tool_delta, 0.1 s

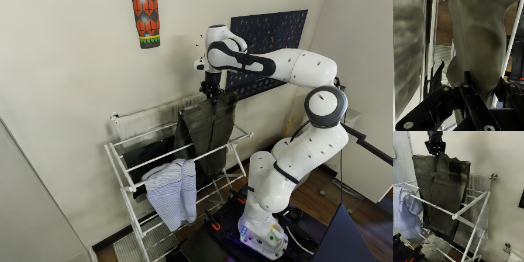R 72 501 919, -3 100 3, 66 4 -75, 28. Camera 964, 0 60 80, 100 0 0

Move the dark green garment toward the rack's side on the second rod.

R502496514501500501472
